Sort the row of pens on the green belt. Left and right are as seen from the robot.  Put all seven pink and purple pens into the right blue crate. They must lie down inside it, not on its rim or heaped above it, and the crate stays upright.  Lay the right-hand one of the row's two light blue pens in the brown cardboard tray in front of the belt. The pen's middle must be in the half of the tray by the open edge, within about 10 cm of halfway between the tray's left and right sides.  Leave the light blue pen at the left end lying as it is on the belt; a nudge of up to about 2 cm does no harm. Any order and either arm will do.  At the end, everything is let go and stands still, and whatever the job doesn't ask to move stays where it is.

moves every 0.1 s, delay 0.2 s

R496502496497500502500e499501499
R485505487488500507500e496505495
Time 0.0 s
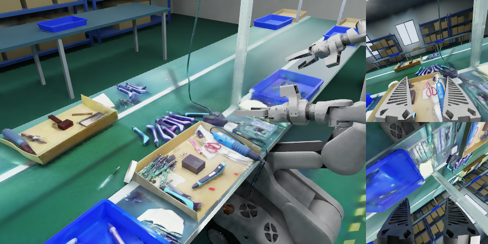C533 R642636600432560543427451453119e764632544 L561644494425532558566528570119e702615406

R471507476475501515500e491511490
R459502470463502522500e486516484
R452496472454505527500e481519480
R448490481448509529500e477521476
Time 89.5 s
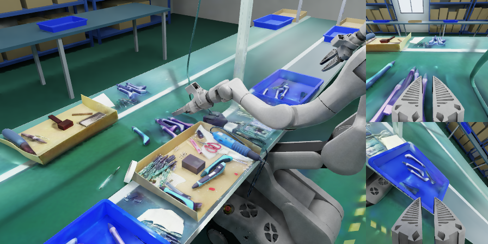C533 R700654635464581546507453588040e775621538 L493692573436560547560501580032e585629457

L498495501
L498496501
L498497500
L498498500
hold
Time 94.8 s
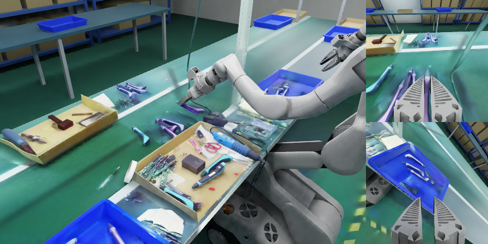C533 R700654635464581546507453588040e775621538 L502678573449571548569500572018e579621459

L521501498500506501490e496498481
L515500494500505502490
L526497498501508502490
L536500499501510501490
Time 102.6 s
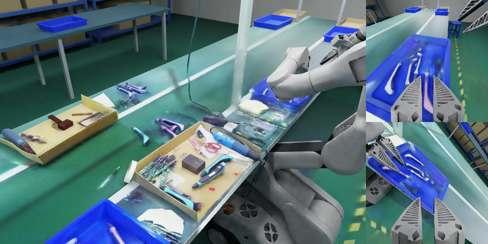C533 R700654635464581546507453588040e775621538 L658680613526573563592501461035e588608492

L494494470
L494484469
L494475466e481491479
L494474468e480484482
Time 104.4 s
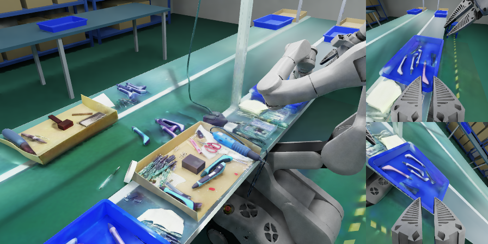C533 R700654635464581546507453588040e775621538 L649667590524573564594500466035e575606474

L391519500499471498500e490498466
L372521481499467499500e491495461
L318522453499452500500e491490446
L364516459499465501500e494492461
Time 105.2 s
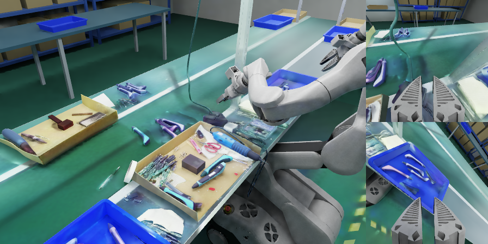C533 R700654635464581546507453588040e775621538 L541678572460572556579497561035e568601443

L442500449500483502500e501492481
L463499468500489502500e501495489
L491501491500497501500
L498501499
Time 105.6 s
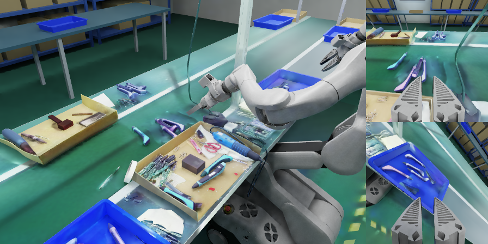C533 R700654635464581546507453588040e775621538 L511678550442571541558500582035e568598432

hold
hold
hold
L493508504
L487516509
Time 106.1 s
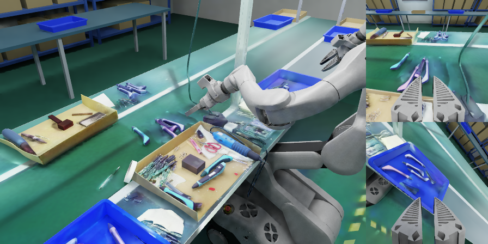C533 R700654635464581546507453588040e775621538 L510678548441570540556500583035e568598432

L485519513
L484517514
L484517514
L483517514
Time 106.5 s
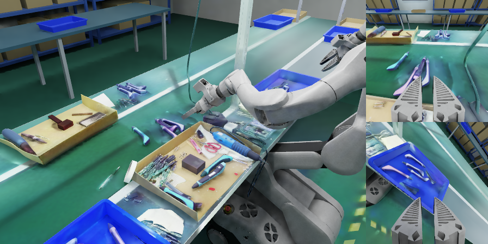C533 R700654635464581546507453588040e775621538 L504684551441570539556501583035e568600437

L484517514
L485516514
L486515513
L487514512
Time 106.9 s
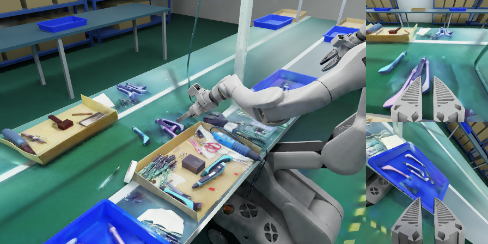C533 R700654635464581546507453588040e775621538 L498692556441571539556501583035e568602444

L489511510
L491509509
L492508508
L492507507
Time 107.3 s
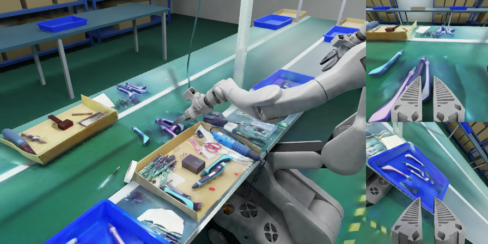C533 R700654635464581546507453588040e775621538 L493699559441571539556501583035e568603451

L495503505500499500464
L498499503500499500464
L500498502500500500480
L499498501500500500481
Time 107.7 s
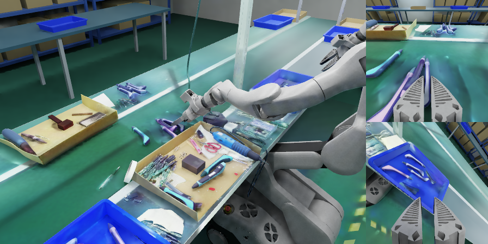C533 R700654635464581546507453588040e775621538 L491702561441571539556501583020e569604455

L499498501500500500481
L506489500
L513479500
L517473500
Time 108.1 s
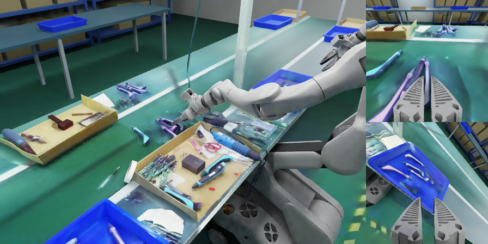C533 R700654635464581546507453588040e775621538 L491700561441571539556501583020e569604455

L518474498
L518474497
L518473497
L517474498
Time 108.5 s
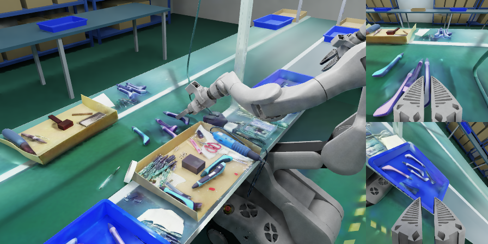C533 R700654635464581546507453588040e775621538 L498690561441571539555501583020e567602449

L516475498
L510485499e497490494
L503494500e498492498
L497495500
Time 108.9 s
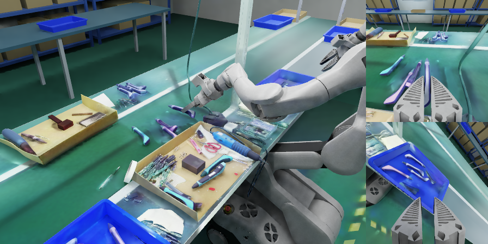C533 R700654635464581546507453588040e775621538 L505681560441571539556501583020e567599445

L498496501
L499498501
L500498501
hold
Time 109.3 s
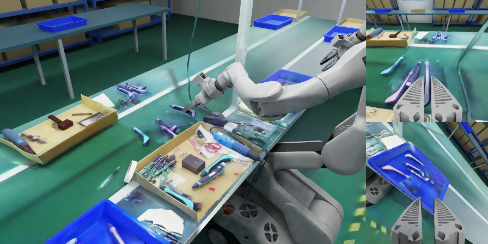C533 R700654635464581546507453588040e775621538 L505680560441571539556501583020e566598445

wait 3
L514498501500504500490
L528497502500507500490
L537500499500509499490
L538501497499509499490
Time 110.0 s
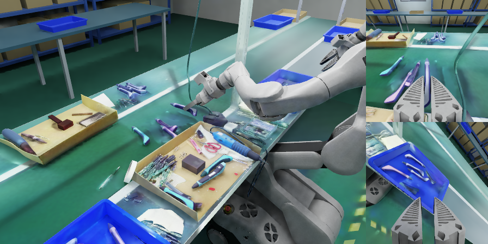C533 R700654635464581546507453588040e775621538 L508678561442570541558501581020e566598443

L537501496499510499490
L524502496499506499490
L524502495498506499490
L532501496498508499490e499491490
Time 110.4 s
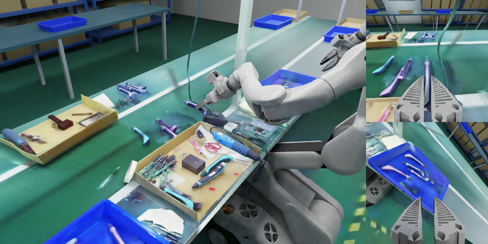C533 R700654635464581546507453588040e775621538 L522677561448571548568500573020e567597437

L538501495499509499490e499490488
L523497497500506500490
L523497498499506500490
L532499497498508499490
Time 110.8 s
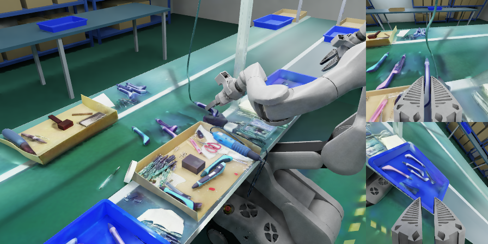C533 R700654635464581546507453588040e775621538 L534678560454572552575500566020e567594433

L538501496498509499490
L525501497499506500490
L526502498498507499490
L533502498498509499490
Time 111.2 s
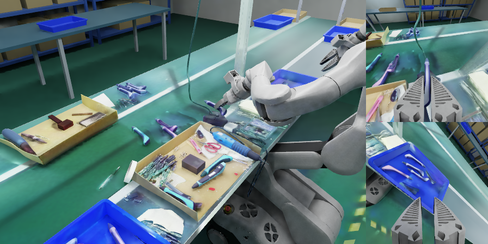C533 R700654635464581546507453588040e775621538 L546676559460573555581500558020e567593430

L539501499498510499490
L526502499498506500490e498494501
L526502502499506500490e497494505
L528496507500508500490
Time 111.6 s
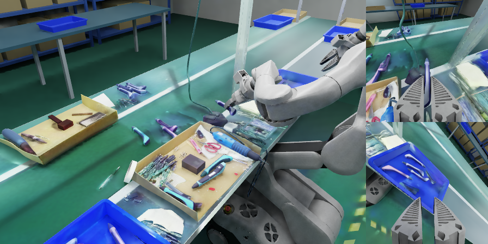C533 R700654635464581546507453588040e775621538 L559677559467575558587500549020e567592430

L534496508499509500490
L525499505499507500490
L527500508499507500490
L532501512499508500490
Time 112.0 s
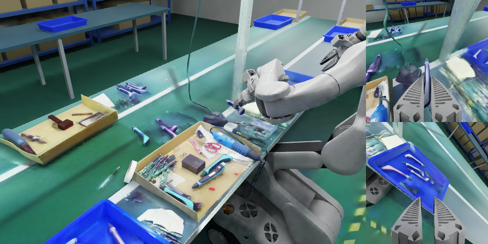C533 R700654635464581546507453588040e775621538 L570676561473576560592500540019e566591432

L537500515499510500490
L525500510499507500490
L523500513500506500490
L528501518500507500490e497498523
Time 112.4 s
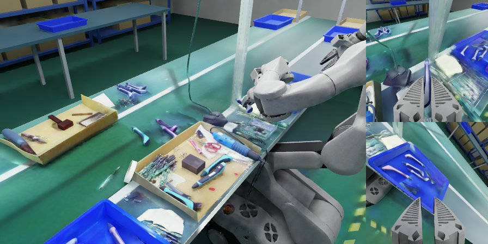C533 R700654635464581546507453588040e775621538 L581676565480576562595501530019e565592438

L531501521500508500490e497497528
L518495519501505501490
L518497520501505501490
L522500524501506500490
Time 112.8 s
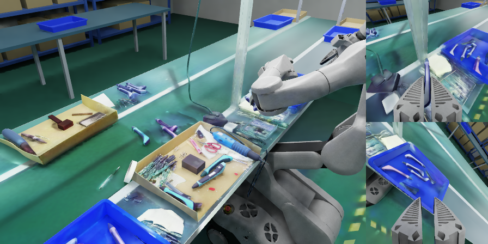C533 R700654635464581546507453588040e775621538 L592676571486576563598500521019e565592446

L526501527501508500490
L518501518500505501490
L516501520500504501490e502496524
L519501526501505500490e503495529
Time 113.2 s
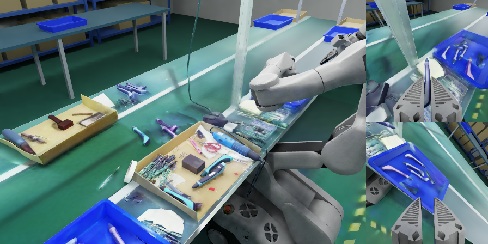C533 R700654635464581546507453588040e775621538 L600675580491575565599500514019e565593455

L520497533502506500490
L513498523501504501490
L514500522501504501490
L516502528501505501490
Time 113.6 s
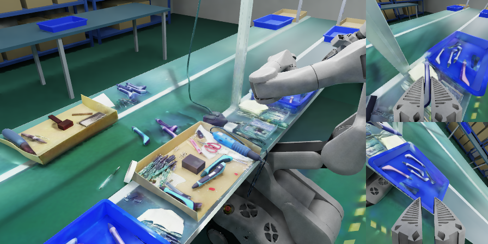C533 R700654635464581546507453588040e775621538 L608675590495575566600500507019e567592465

L519502532501505501490
L513501522501504501490
L514501523501504500490
L514502528501504500490
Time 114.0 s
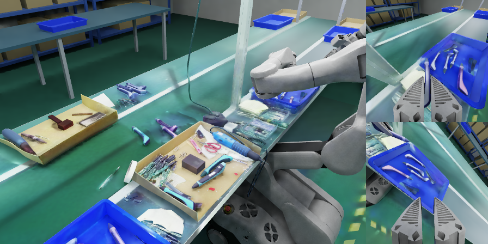C533 R700654635464581546507453588040e775621538 L614675601499573568600500502019e570592474

L517502533502505501490
L513502522501503501490
L513501522501503500490
L515501529501504500490
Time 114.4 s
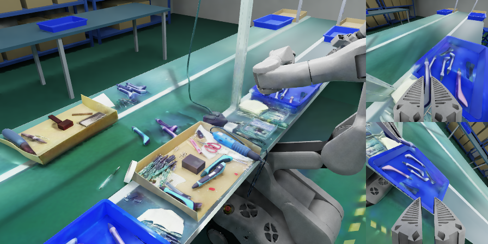C533 R700654635464581546507453588040e775621538 L619676611502572570600500496019e574592483

L517501533501505500490
L513501523501503501490
L512501523501503501490
L516502529501505500490
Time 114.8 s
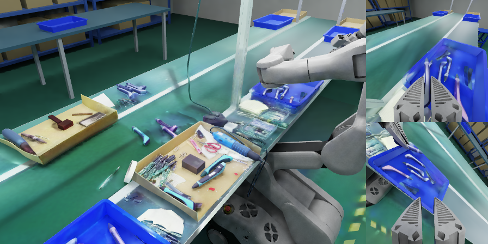C533 R700654635464581546507453588040e775621538 L625676622506571570600500491019e580591491

L518500533501505500490
L512500521501503501490
L514501520501503501490
L517503525500505500490
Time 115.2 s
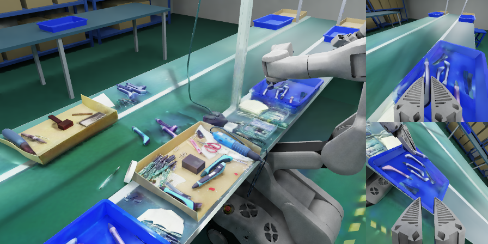C533 R700654635464581546507453588040e775621538 L630676632510570571599500486019e587589500

L515511522500504500490
L509518514
L505527505
L503531501
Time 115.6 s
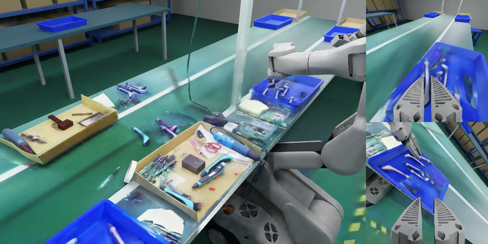C533 R700654635464581546507453588040e775621538 L635679640514570571598500481019e595588506

L502529499
L502525499
L502521500
L502518499
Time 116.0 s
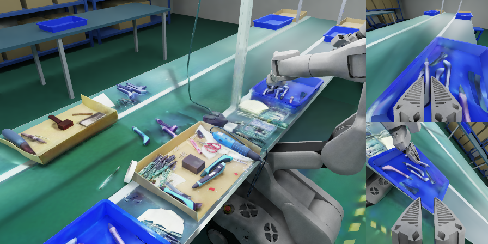C533 R700654635464581546507453588040e775621538 L636689641514570571598500481019e600592508

L502511499500501500514
L501505499500501500513
L500502500500500501512
L500502500
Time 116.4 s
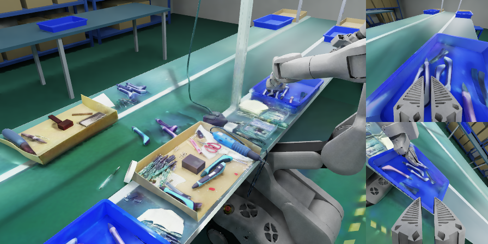C533 R700654635464581546507453588040e775621538 L636695641514569571598500480024e602594509

L500503499
L500503499
L500502499
L498493493
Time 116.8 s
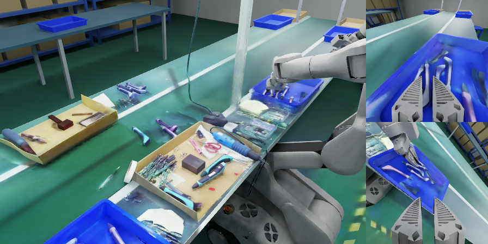C533 R700654635464581546507453588040e775621538 L637695641514569571598500480031e602594508

L497484486
L493476481500500499514
L490474479500500500514
L487475477500500501507
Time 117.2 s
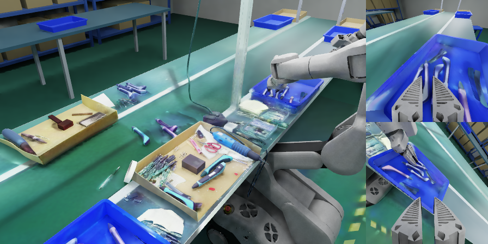C533 R700654635464581546507453588040e775621538 L637691638514569571598500480034e597594506

L487476476
L485484474
L485491473
L484496469
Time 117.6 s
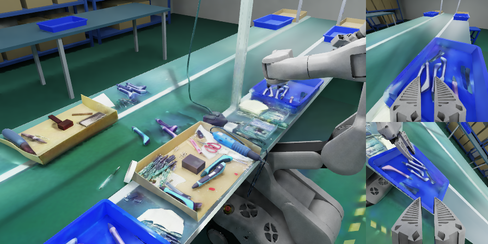C533 R700654635464581546507453588040e775621538 L633682629514569571598501480043e585591497

L483497467
L483499467
L483500466e481504466
L484500465e482504465
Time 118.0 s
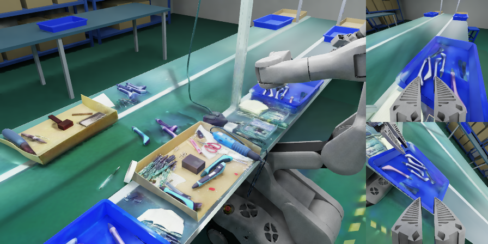C533 R700654635464581546507453588040e775621538 L627680617514569571598501480043e576590487

L487502474
L489496480
L490490480
L488479475
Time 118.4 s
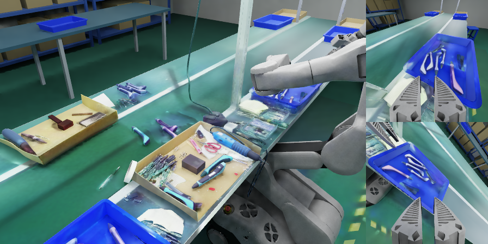C533 R700654635464581546507453588040e775621538 L622680605514570571598501480043e570591475

L485470471
L485470473
L486474476
L491485487
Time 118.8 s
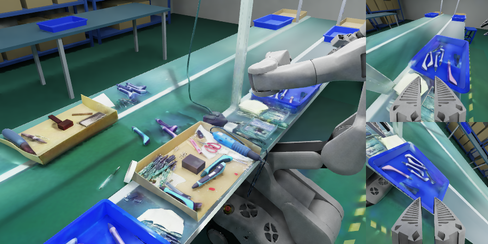C533 R700654635464581546507453588040e775621538 L619671595514569570598500480043e566587466

L495494496
L499498499
L500498499
hold
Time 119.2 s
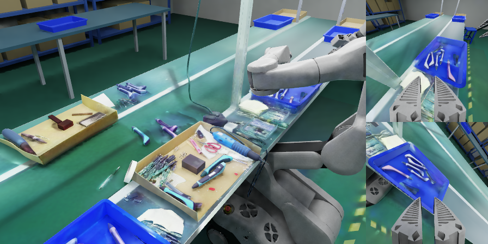C533 R700654635464581546507453588040e775621538 L616666591514570571598501480043e564583460

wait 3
L475505501500494499500e499499493
L407518501500479497500e497497477
L320531486501460496500e496494459
L365521484501471498500e498495469
